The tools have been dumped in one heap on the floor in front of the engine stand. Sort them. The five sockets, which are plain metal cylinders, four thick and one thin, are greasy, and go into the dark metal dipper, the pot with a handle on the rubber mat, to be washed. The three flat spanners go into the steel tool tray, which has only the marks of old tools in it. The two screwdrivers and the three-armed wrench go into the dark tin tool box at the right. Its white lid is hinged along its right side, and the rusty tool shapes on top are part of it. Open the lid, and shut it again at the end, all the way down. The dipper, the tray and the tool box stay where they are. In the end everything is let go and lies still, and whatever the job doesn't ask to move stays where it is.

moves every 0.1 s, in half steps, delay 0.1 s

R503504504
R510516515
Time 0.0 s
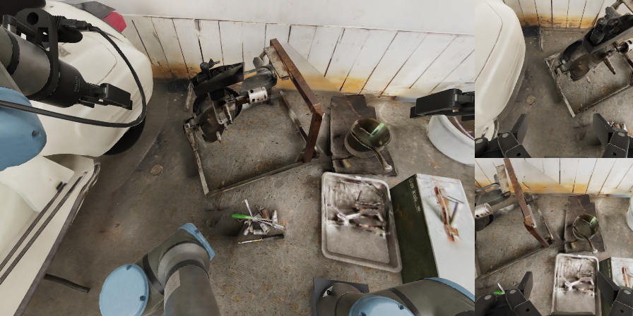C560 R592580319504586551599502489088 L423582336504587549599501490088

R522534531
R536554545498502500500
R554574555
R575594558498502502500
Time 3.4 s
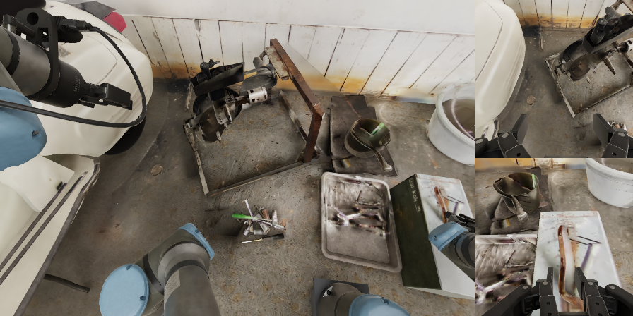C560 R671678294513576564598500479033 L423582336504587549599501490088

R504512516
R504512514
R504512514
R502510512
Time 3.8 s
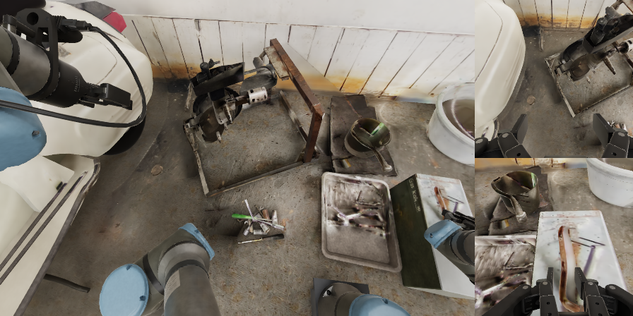C560 R671680296513576564598500479033 L423582336504587549599501490088

R504508512
R503508510
R503508508
R503508508
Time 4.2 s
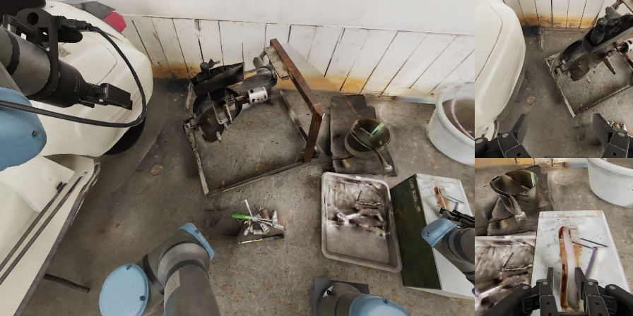C560 R671682298513576564598500479033 L423582336504587549599501490088

R503506508
R503506508
R503504506
R503504506
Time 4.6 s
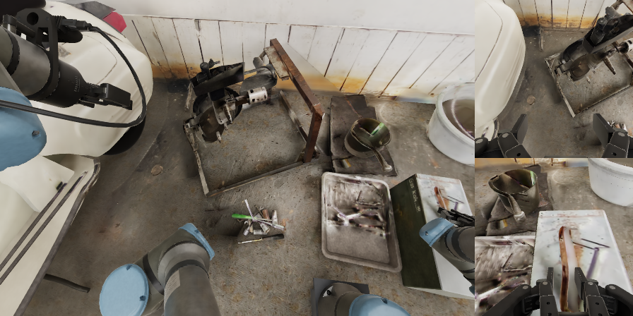C560 R671683299513576564598500479033 L423582336504587549599501490088

R503502506
R501504506
R503502506
R503504506
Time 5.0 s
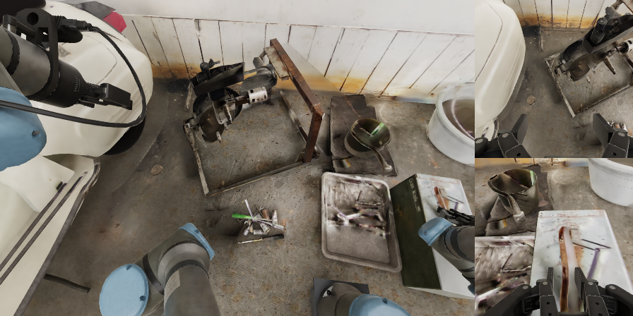C560 R672684300513576564598500479033 L423582336504587549599501490088

R503502506
R501504504
R503504504
R503504506
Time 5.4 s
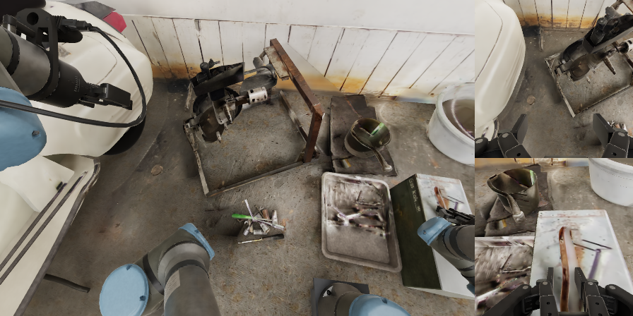C560 R672684300513576564598500479033 L423582336504587549599501490088

R503504506
R501502506
R503502504
hold
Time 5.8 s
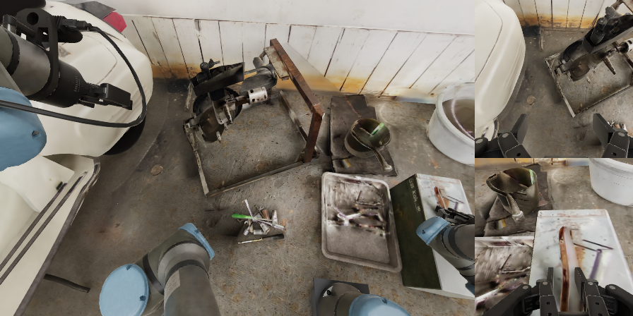C560 R672685301513576564598500479033 L423582336504587549599501490088

hold
hold
hold
R500500500500500500468
R500500500500500500468
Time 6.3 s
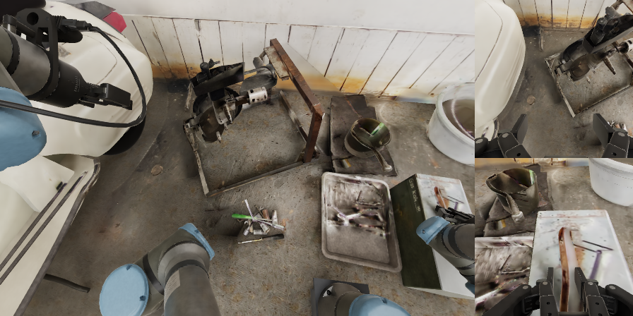C560 R672685301513576564598500479032 L423582336504587549599501490088

R500500500500500500470
R500498500500502500487
R498498500500502500490
R498498500500500500490
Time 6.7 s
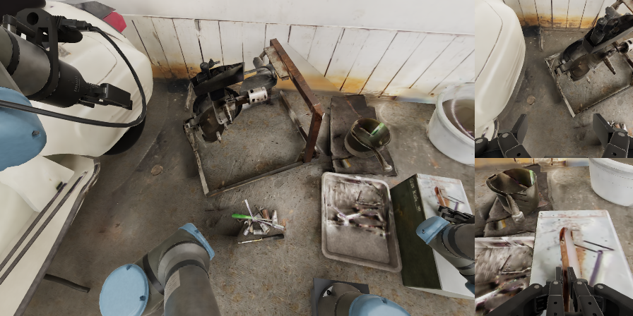C560 R672685301514576564598501479011 L423582336504587549599501490088

R500494500503500504489
R500490500503498510490
R504478499505500522490
R506472497506500527490
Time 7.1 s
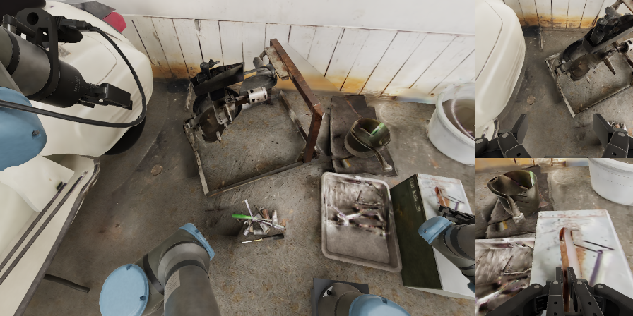C560 R672684301511576565598505479011 L423582336504587549599501490088

R510466497508500531490
R512466496508500531490
R510474499505500522490
R512474498505500522490
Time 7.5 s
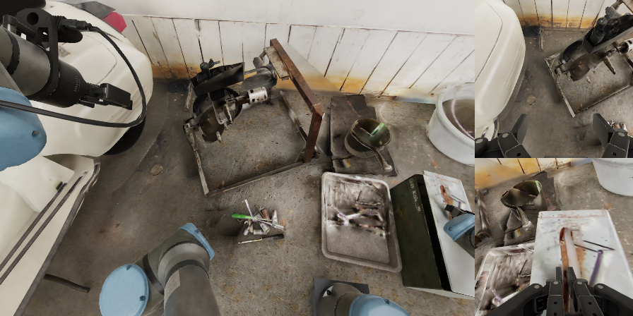C560 R673679301496574568595524479011 L423582336504587549599501490088

R512474498507500523490
R512476498507500523490
R514476498507500521490
R516476498505500525490
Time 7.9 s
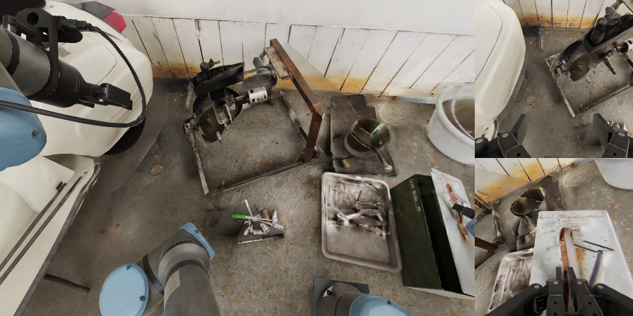C560 R675676300486570570591537480011 L423582336504587549599501490088

R514478498505500522490
R516480498505500522490
R518480498507500523490
R518480498507500523490
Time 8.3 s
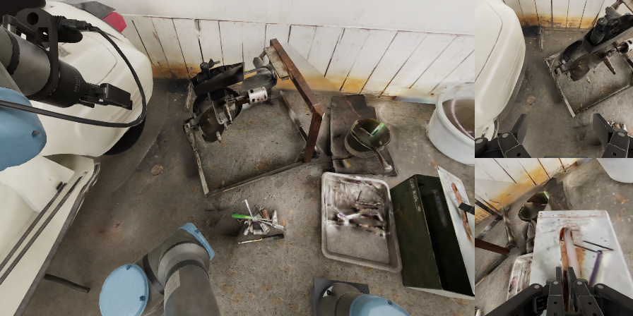C560 R677672300476566572584550482011 L423582336504587549599501490088

R518482496505500524490
R520480495505500525490
R518482496505502522490
R520484495507502521490
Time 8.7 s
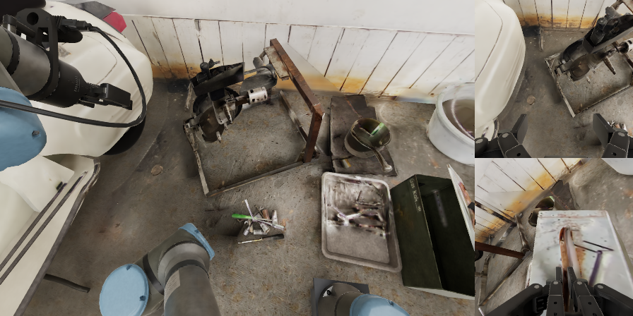C560 R681669299466558574575564484011 L423582336504587549599501490088

R522484495505500525490
R520484497505500524490
R520488497505500522490
R522488495507500523490
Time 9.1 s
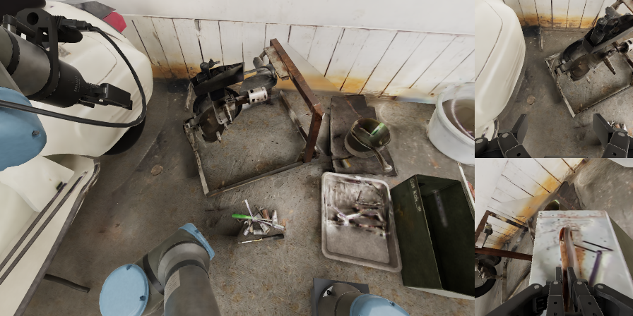C560 R684667299459551576565574485011 L423582336504587549599501490088

R522488495507500523490
R518492496504500516490
R514494498504502512490
R512494498501502510520
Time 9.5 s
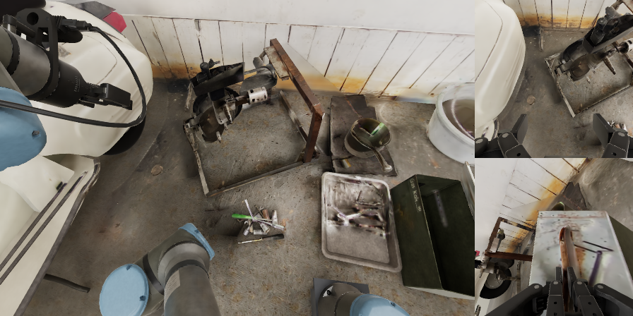C560 R687665298453543577556582488011 L423582336504587549599501490088

R506496499503500504520
R506496499500500500520
R508496497500500500508
R514488496491498491500
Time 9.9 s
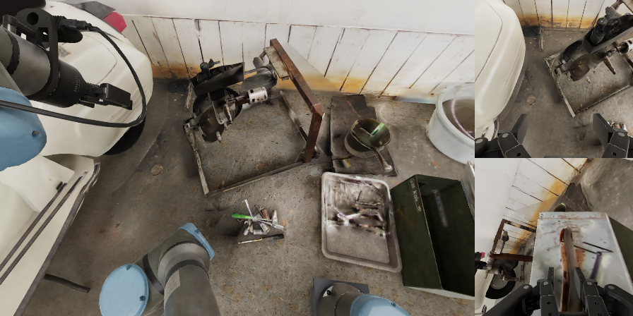C560 R688664298452541578553584488031 L423582336504587549599501490088

R516482496483494478500
R514472498476490469528
R508468499473490467528
R496468501474490469526
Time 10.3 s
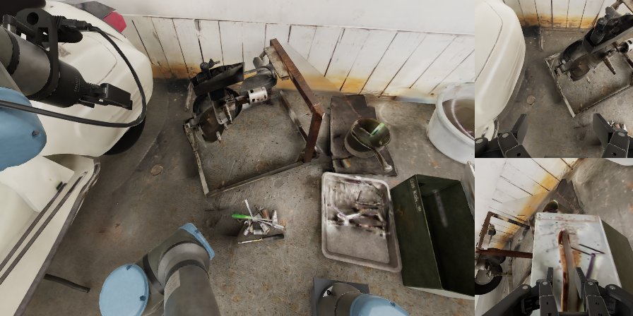C560 R691661297455555570564575482040 L423582336504587549599501490088

R492468503476490469512
R489472506478490471500
R489470506478490471500
R486472504476490471500
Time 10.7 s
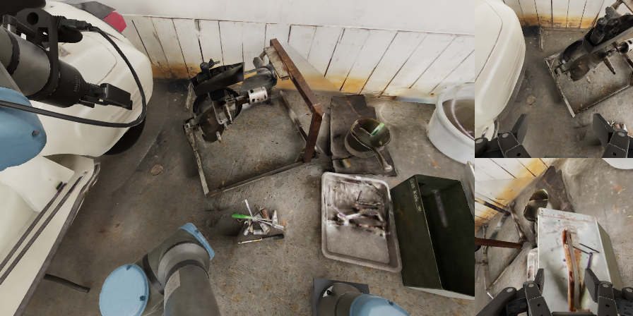C560 R690656297464573558578558476059 L423582336504587549599501490088

R484470504476490471500
R482478504474490469500
R480482505473490467500
R476494505473490465500
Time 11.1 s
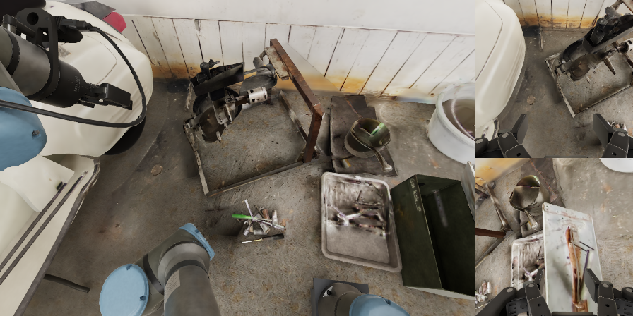C560 R687652298476587543589538474059 L423582336504587549599501490088

R473500506473488465500
R471508506475490467500
R472510504476490469500
R478518503480492474500
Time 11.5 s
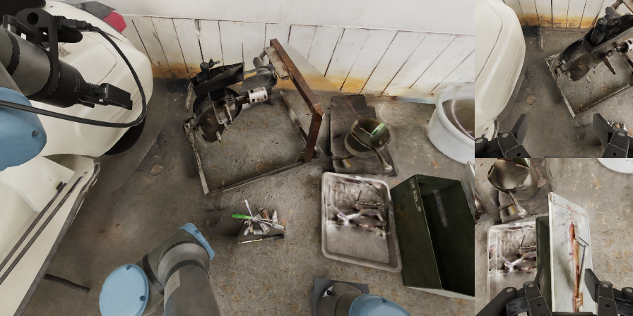C560 R682652299493596526596514476059 L423582336504587549599501490088

R482522502481492478500
R490528501490496487500
R496530501495498495500
R502532500
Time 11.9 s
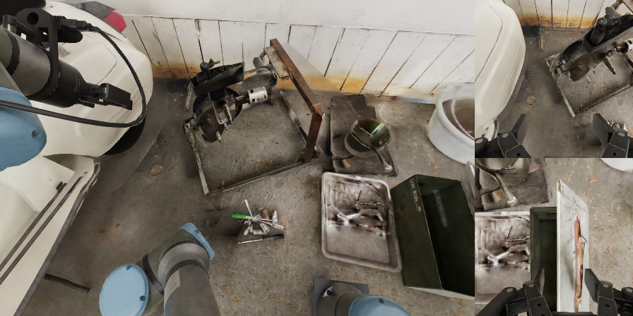C560 R680656299504599517598500479059 L423582336504587549599501490088

R504534499
R514522496
R523512493
R531502492
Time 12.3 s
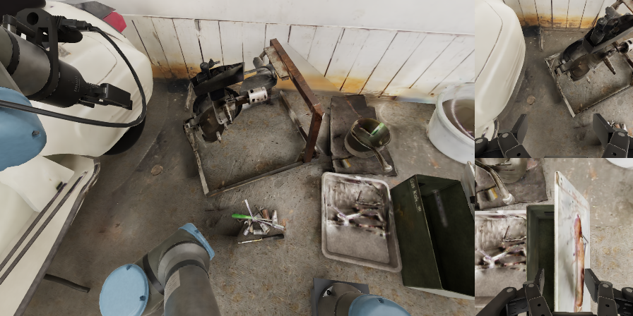C560 R681661299504599517598500479059 L423582336504587549599501490088

R531502492
R529496494
R531492492
R531486492
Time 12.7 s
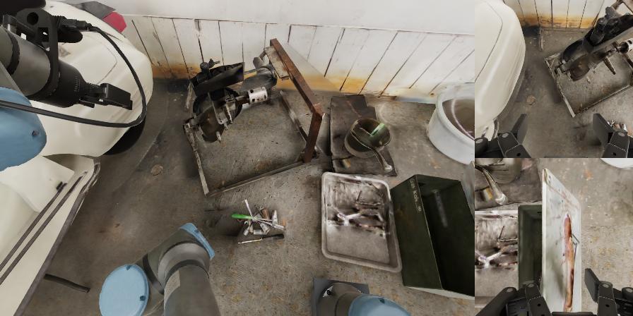C560 R687661298504599517598500479059 L423582336504587549599501490088

R529488492
R527488492
R527490494
R531490494
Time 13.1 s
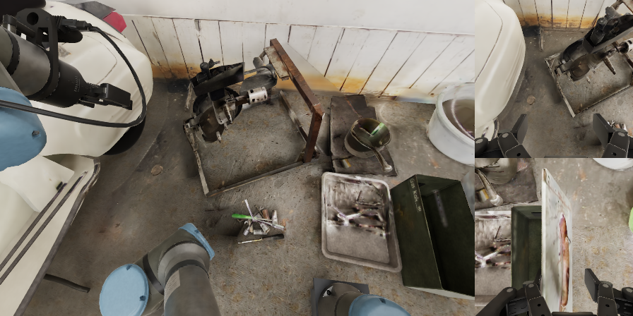C560 R692659297504599517598500479059 L423582336504587549599501490088

R531490494
R531492492
R529492492
R531494492
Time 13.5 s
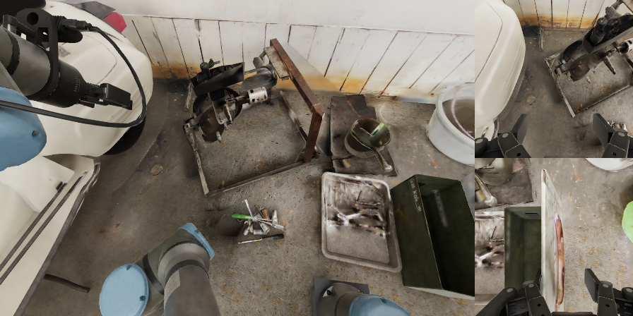C560 R697657296504599517598500479059 L423582336504587549599501490088

R531494492
R531496494
R531498494
R531498494
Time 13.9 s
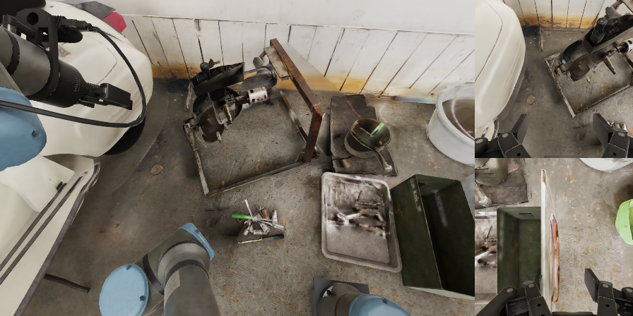C560 R703656294504599517598500479059 L423582336504587549599501490088

R531500492
R531500492
R533502491
R531504494
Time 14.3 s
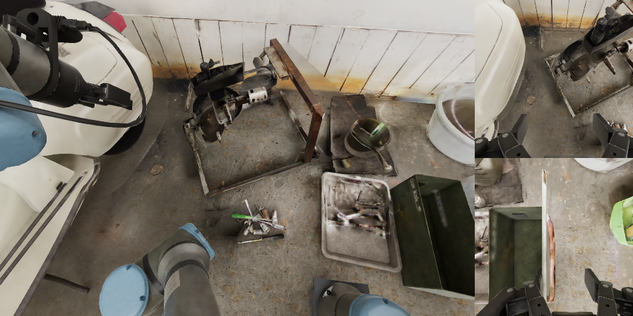C560 R709656293504599517598500479059 L423582336504587549599501490088

R531506494
R512496496
R494486501
R482476502
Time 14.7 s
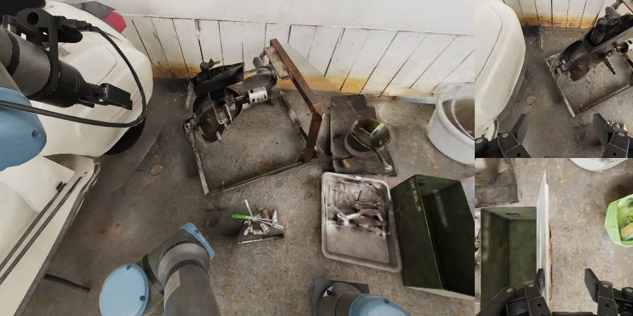C560 R713656292504599517598500479059 L423582336504587549599501490088

R484474504
R490470501
R494466501
R500462502
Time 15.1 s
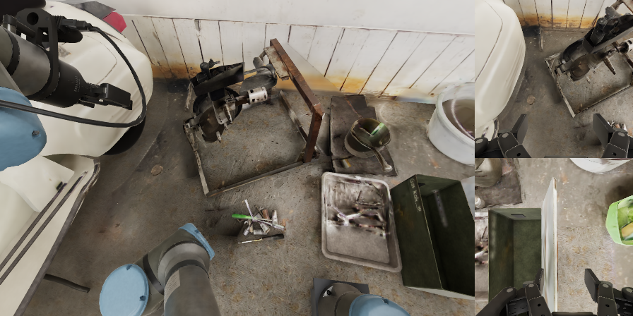C560 R710652292503599517598500479059 L423582336504587549599501490088

R500462502
R500464502
R498470500
R500470500500500500478
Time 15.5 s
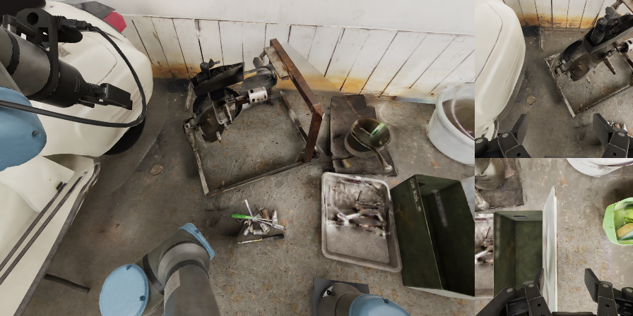C560 R710646293503599517598500479059 L423582336504587549599501490088

R500468500500500500478
R500476502502500500480
R500488500
hold
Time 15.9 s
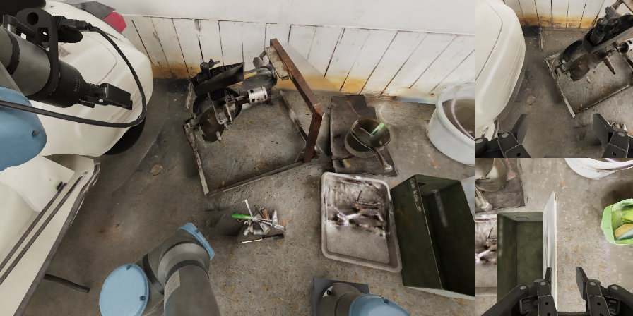C560 R710642293503599517598500479037 L423582336504587549599501490088

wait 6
R493502509
R480512529500496500500
R456524561500490500500
R430538592500482500500
